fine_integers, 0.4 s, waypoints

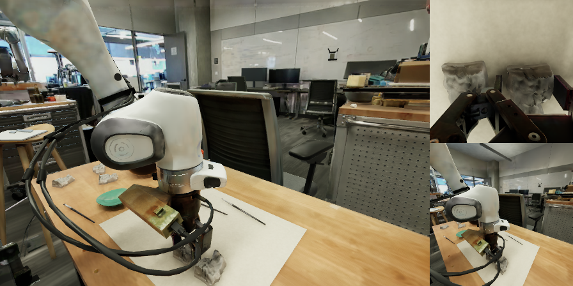R 470 -165 15, 0 0 -100, -1 100 0, 56. Camera 240 -468 387, 70 64 -31, 67 -74 -2
46979,-16530,1496,211,-31400,13,5588

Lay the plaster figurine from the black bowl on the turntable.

47054,-16393,4388,161,-31357,14,6424
